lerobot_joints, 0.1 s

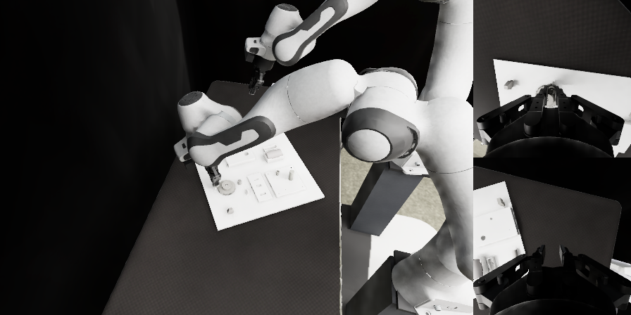R joints -19 17 11 -125 12 158 -81, 624 -323 147, 30 9 -95, 30 -95 0, 29. L joints -16 43 3 -87 -3 121 -98, 650 93 60, -16 3 -99, 65 -75 -12, 14. Camera 407 676 890, 18 -63 -75, -96 -27 0
{"right_j1.pos": -18.8, "right_j2.pos": 17.0, "right_j3.pos": 11.3, "right_j4.pos": -124.9, "right_j5.pos": 11.9, "right_j6.pos": 157.6, "right_j7.pos": -81.2, "right_grip.pos": 34, "left_j1.pos": -15.7, "left_j2.pos": 43.1, "left_j3.pos": 2.9, "left_j4.pos": -87.3, "left_j5.pos": -2.8, "left_j6.pos": 121.5, "left_j7.pos": -98.2, "left_grip.pos": 17}

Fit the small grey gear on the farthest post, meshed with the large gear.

{"right_j1.pos": -18.8, "right_j2.pos": 17.0, "right_j3.pos": 11.3, "right_j4.pos": -124.9, "right_j5.pos": 11.9, "right_j6.pos": 157.6, "right_j7.pos": -81.2, "right_grip.pos": 35, "left_j1.pos": -15.6, "left_j2.pos": 44.0, "left_j3.pos": 2.9, "left_j4.pos": -86.8, "left_j5.pos": -2.9, "left_j6.pos": 122.5, "left_j7.pos": -98.1, "left_grip.pos": 0}
